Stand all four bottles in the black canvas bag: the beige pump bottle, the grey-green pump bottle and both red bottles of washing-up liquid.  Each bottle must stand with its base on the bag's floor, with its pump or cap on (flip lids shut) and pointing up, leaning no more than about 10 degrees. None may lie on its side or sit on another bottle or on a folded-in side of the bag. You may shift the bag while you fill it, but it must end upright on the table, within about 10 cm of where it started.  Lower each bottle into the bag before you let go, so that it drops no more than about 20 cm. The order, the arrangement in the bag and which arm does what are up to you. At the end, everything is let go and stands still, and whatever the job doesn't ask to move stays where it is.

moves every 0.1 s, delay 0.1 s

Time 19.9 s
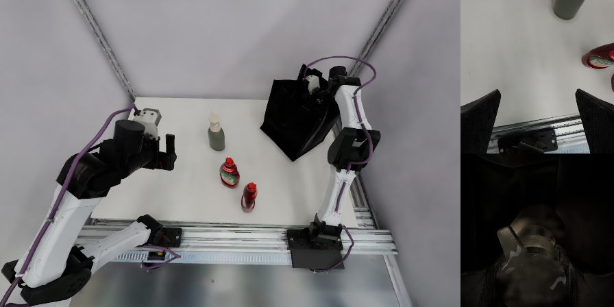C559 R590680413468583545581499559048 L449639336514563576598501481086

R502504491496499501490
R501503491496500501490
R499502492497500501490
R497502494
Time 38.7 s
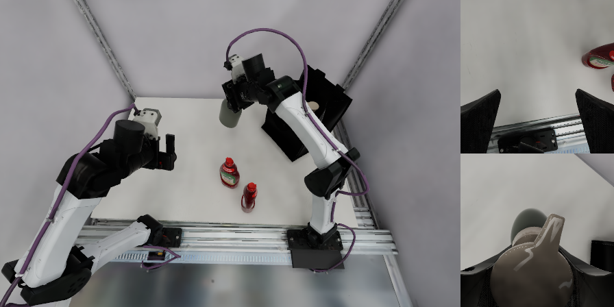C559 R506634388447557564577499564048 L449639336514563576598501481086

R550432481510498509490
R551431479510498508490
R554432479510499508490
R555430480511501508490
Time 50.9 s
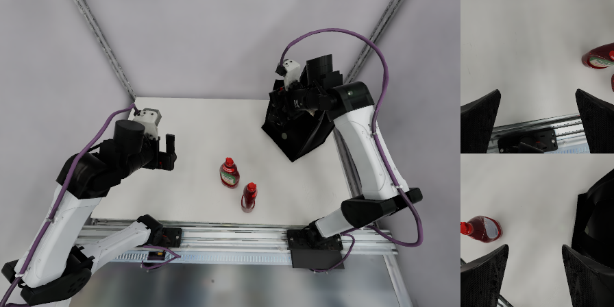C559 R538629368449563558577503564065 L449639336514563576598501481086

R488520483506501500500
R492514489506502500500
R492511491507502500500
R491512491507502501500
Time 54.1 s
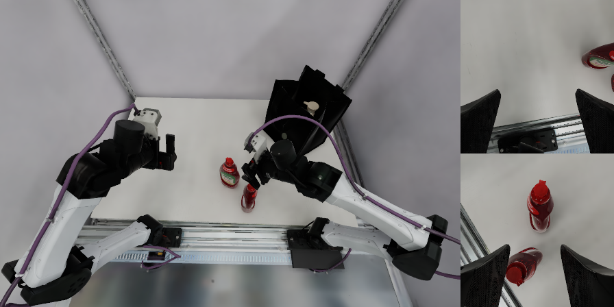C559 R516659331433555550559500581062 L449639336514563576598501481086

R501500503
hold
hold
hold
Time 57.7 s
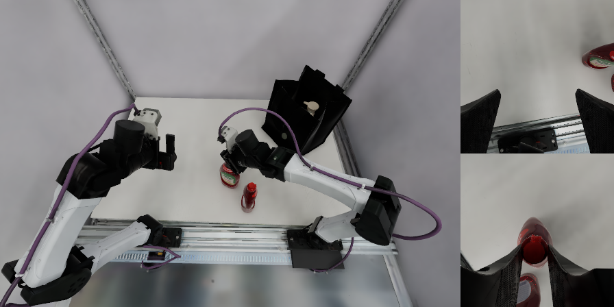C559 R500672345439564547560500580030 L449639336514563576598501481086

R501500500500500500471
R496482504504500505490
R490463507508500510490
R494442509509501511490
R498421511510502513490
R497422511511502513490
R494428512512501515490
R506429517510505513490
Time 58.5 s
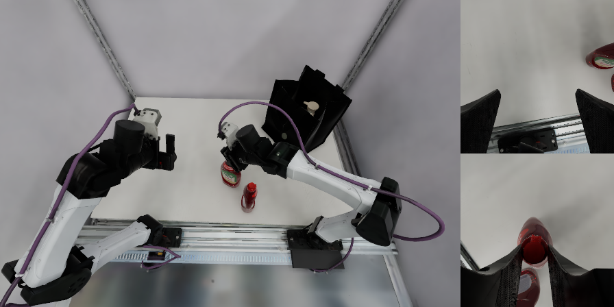C559 R500663344438563547561500580030 L449639336514563576598501481086

R519430522507508508490
R517435522506508507490
R507443517508505509490
R498460510508502509490
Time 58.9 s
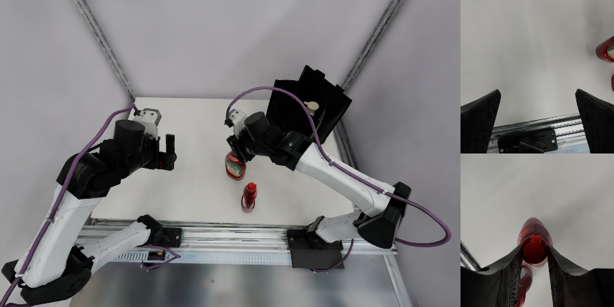C559 R506653349442563552566499575030 L449639336514563576598501481086

R495470506507500508490
R495470506507500508490
R493467508508500509490
R492467509508500510490
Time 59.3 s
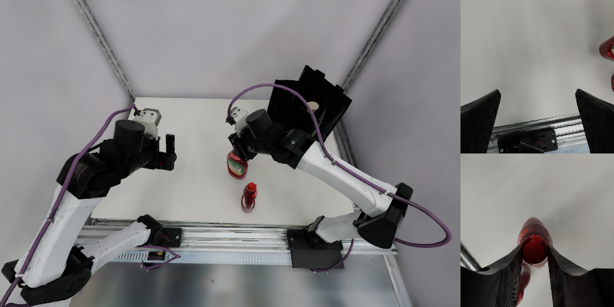C559 R507653348443564551566499575030 L449639336514563576598501481086

R492468508508500509490
R493473507507500508490
R495480506506500507490
R496489505504500504490
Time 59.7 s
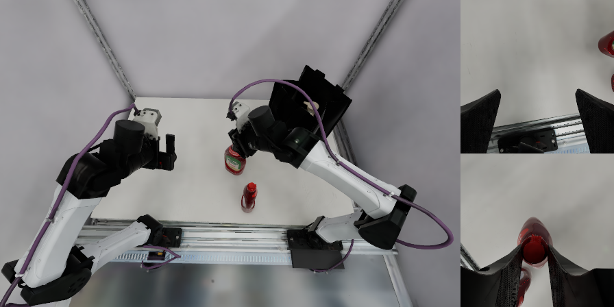C559 R505646349439558555566499575030 L449639336514563576598501481086

R498497503
R498502502
R499504500
R499505500
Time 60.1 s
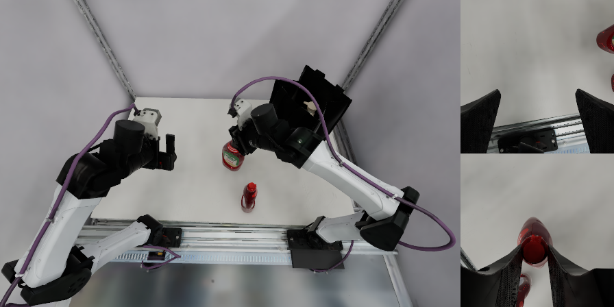C559 R505644350438555556567499575029 L449639336514563576598501481086

R499505500
R499504500
R499504500
R499504500
R499504500
R500504500
R506491509501504501490
R513477518503507503490
R521458530506511506490
R527442538509514509490
R530435540510516509490
R531436538510516508490
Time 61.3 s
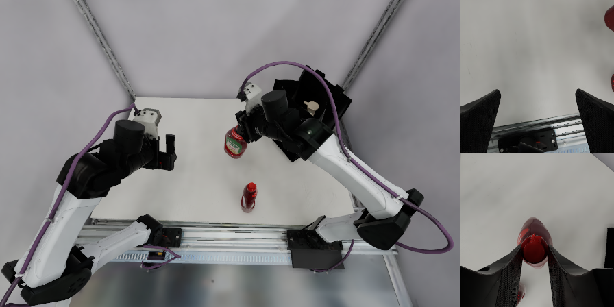C559 R511629361440543567575499567029 L449639336514563576598501481086

R531441538509516507490
R532445538508517506490
R534447538507517506490
R535445538508518506490
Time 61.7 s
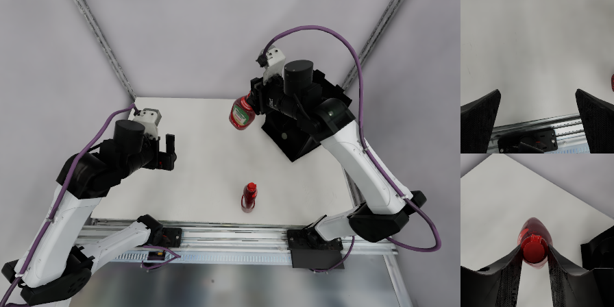C559 R519609373448530580583499555029 L449639336514563576598501481086

R540445536509519506490
R545446535509520505490
R548459527507519504490
R550471521505518503490
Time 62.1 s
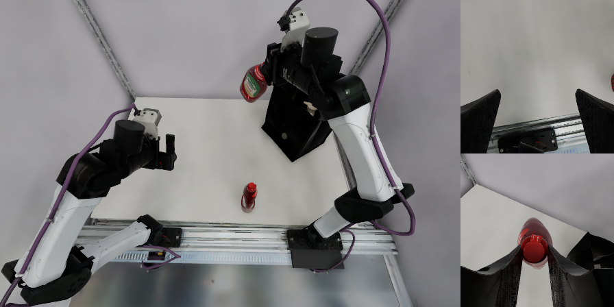C559 R530591385460517590591498540030 L449639336514563576598501481086

R549483516502517502490
R537491510500513501490
R537492511501512501490
R540495510501512501490
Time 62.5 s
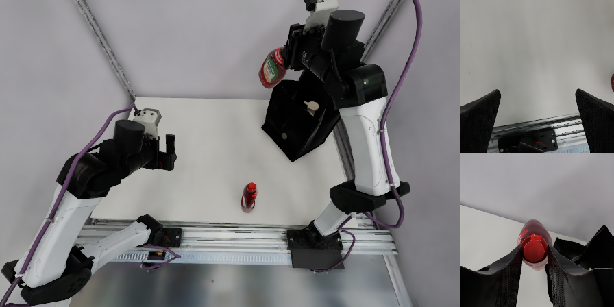C559 R543586389473514595596498527030 L449639336514563576598501481086

R546494510501513501490
R540494508502512501490
R539494507502512501490
R539495507502511501490
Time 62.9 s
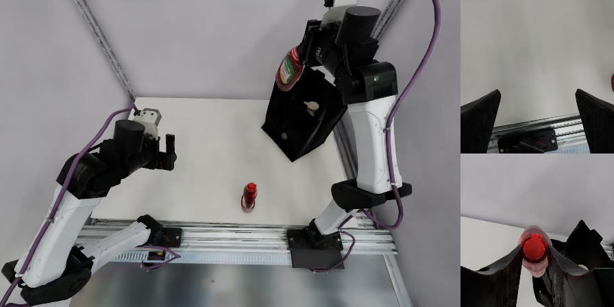C559 R556586393485515598599498516030 L449639336514563576598501481086

R545496509502512501490
R539496507502510501490
R537502508502511501490
R535508509503510501490
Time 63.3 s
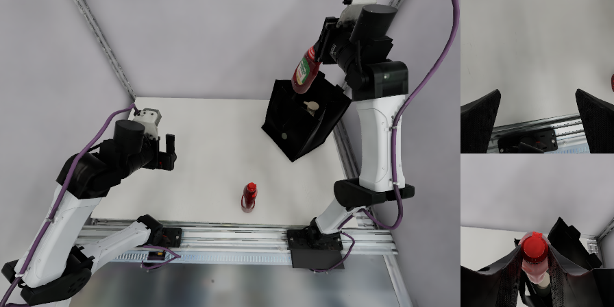C559 R569586395496515599600498504029 L449639336514563576598501481086

R539514511503511501490
R533507505504510501490
R526504500509509501490
R517503496514508501490
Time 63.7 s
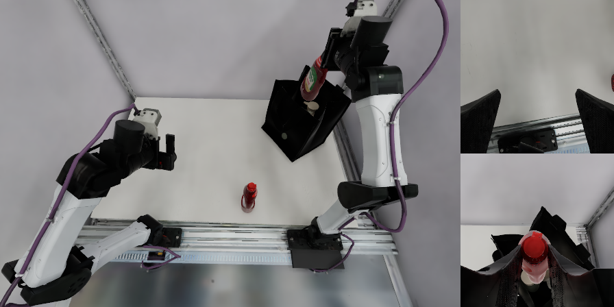C559 R579598401506522597600497495029 L449639336514563576598501481086

R513503494515507501490
R510503504517506501490
R507499517520506500490
R505498523520506500490
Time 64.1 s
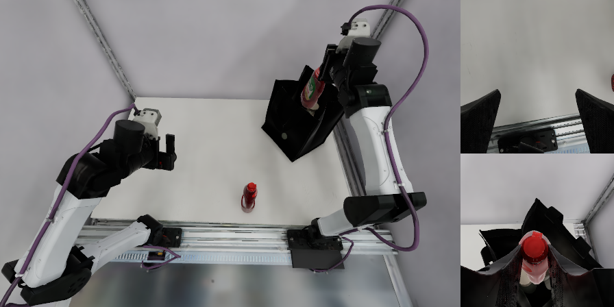C559 R580609401508517598600497492029 L449639336514563576598501481086

R505501526516505500490
R504500529513505501490
R504504534510505501490
R503517537501504501490
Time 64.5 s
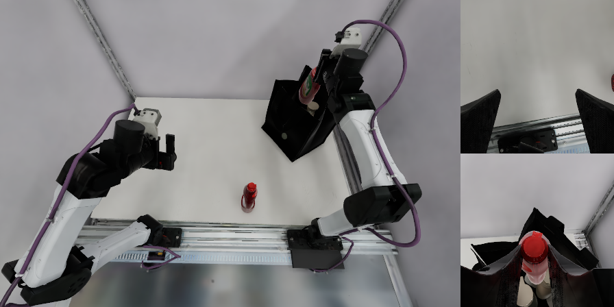C559 R581613409511509599599498489029 L449639336514563576598501481086

R504529535493504502490
R504523526491504502490
R506528520486504503490
R507530517483505505490
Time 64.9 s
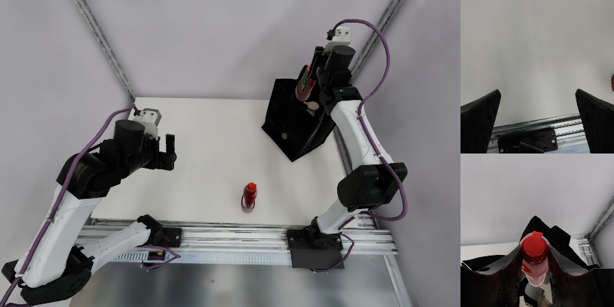C559 R580621420513515598599497488029 L449639336514563576598501481086

R508524516483505505490
R508520514484505505490
R508522511484505505490
R508526510483504505490
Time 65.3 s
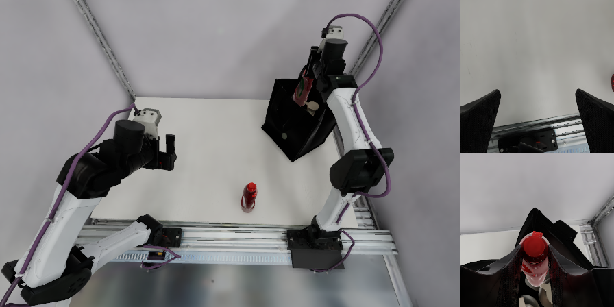C559 R582627427514529595599498486029 L449639336514563576598501481086

R507536509482504504490
R506546509481504504490
R504541502484503504490
R503544496486503503490
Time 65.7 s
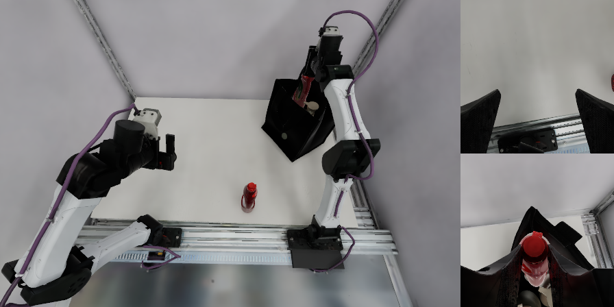C559 R583637433516542589599498483029 L449639336514563576598501481086

R502544492489502503490
R502542491493502502490
R502542491495502502490
R503530491498502502490
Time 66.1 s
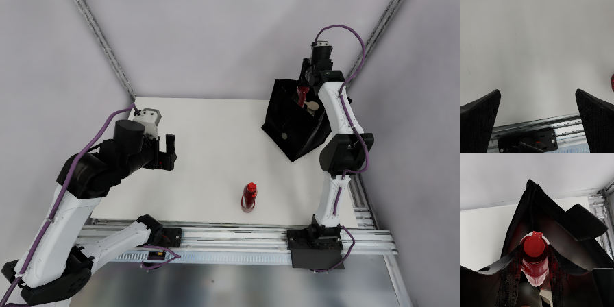C559 R583656434515554583599498483029 L449639336514563576598501481086

R504513492502502501490
R505495492504502500490
R504492492504502500490
R503493492503502500490
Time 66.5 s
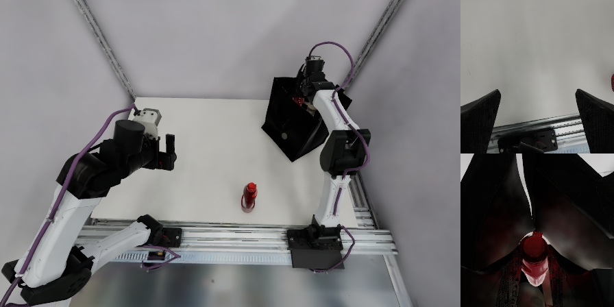C559 R583666434515555582599499483029 L449639336514563576598501481086

R502496491503502500490
R501497490
R501495490
R501492490
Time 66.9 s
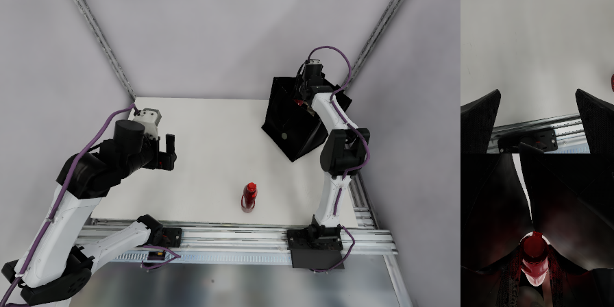C559 R583669435515554583599499483029 L449639336514563576598501481086

R501494490500501500490
R501497489
R500500489
R500501489
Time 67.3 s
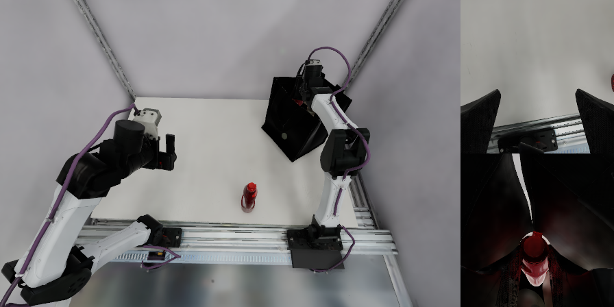C559 R583669435515552584599499483029 L449639336514563576598501481086

R500501488
R500501487
R500501487497501500490
R500501487497501500490
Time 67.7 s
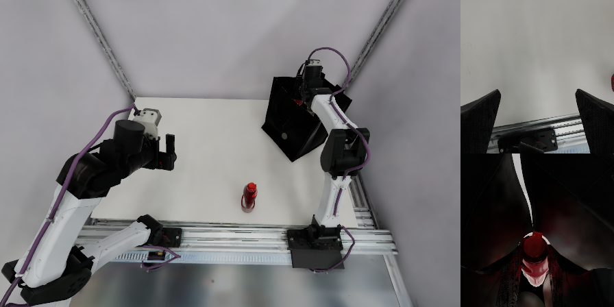C559 R583669436515551585599500483029 L449639336514563576598501481086

R500501487497501500490
R500501487497501500490
R501501489497501500490
R501501492497501500490
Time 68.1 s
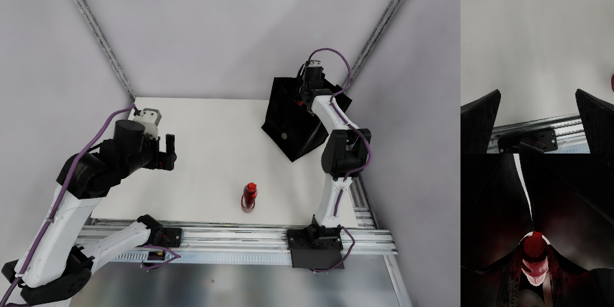C559 R583669434515552584599500483029 L449639336514563576598501481086

R501500495
R501500497
R501501498
hold
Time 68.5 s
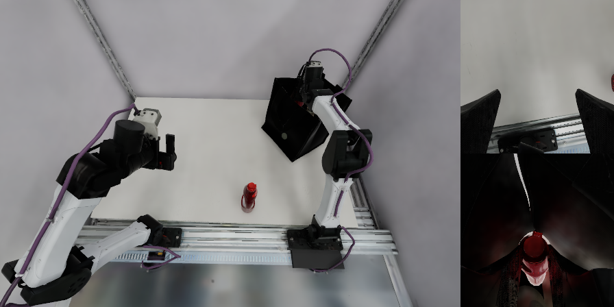C559 R583669433515553584598500482029 L449639336514563576598501481086

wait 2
R501500500501499499490
R501501501503498499490
R502501502505497499490
R501502503507496498490
R501502506508495498490
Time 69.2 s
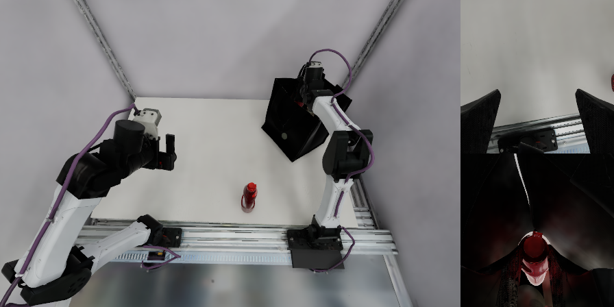C559 R583669432515551584598500482029 L449639336514563576598501481086

R501503508509495498490
R501504508507495499490
R501504507505496499490
R502505506504497500490
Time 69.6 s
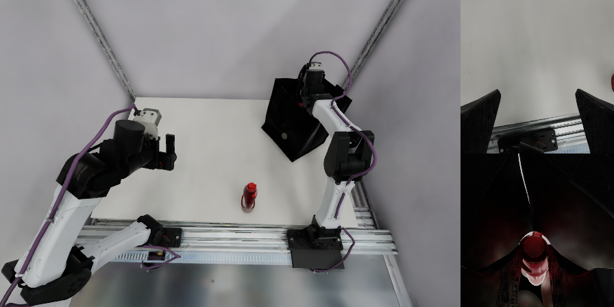C559 R583668432514547587599499484029 L449639336514563576598501481086

R502505505503497500490
R502505505503497500490
R502505504502498500490
R502505503
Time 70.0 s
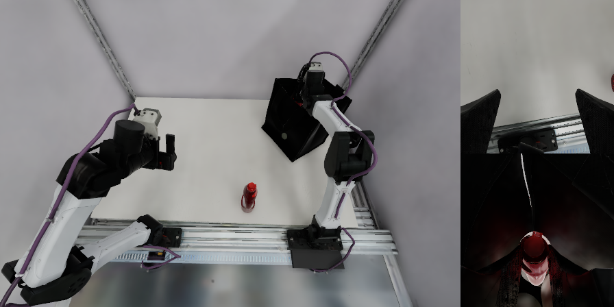C559 R583668433513545589599499486029 L449639336514563576598501481086

R502505502
R501505501
R501505501
R501505500
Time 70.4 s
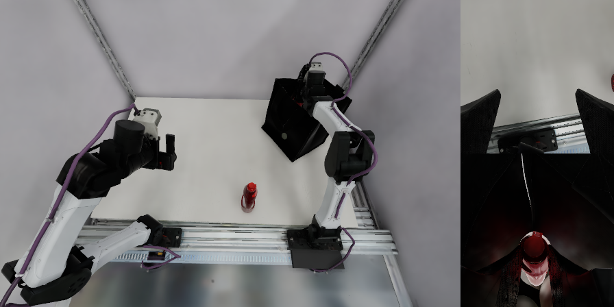C559 R583668434512544589599499487029 L449639336514563576598501481086

R501505500
R501505500
R501504500
R501504500
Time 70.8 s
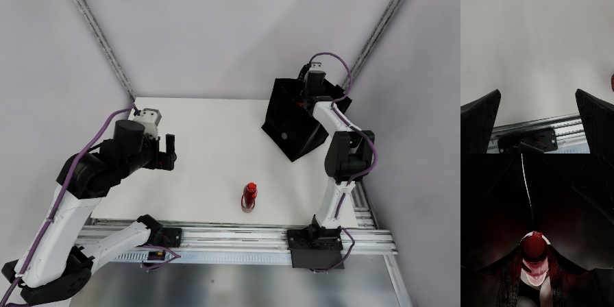C559 R583668434512543589599499487029 L449639336514563576598501481086

R501504500
R500504500
R500504500
R500504500
R500504500499500500521
R500504500499500500521
R500504500499500500521
R498506498
R494508498497499499500
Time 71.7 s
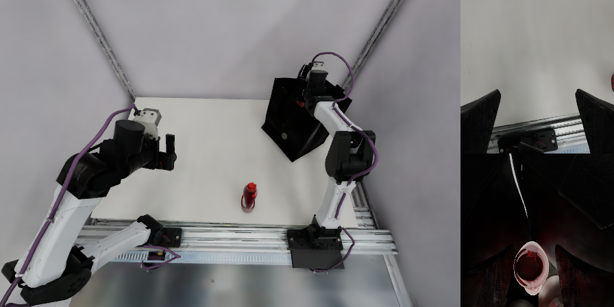C559 R585667434513542590599500486049 L449639336514563576598501481086

R494507497497499499500
R495507497497499499500
R496493494
R496480490
R493461481498497499500
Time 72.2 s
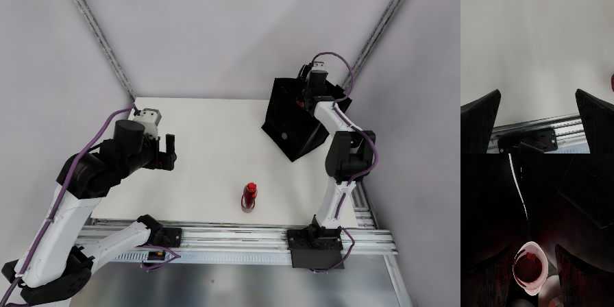C559 R585668434513543589599500486049 L449639336514563576598501481086

R491440474499495499500
R486423463500491500500
R486429469503491500500
R483430463502488499500
